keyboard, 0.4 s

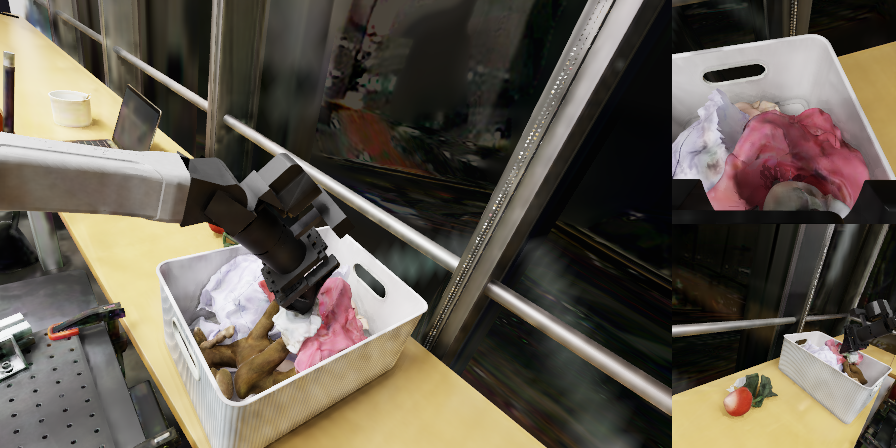R 32 393 428, 65 69 32, 43 0 -90, 41. Camera 560, 11 49 87, 97 -22 0

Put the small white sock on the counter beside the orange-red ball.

> x41
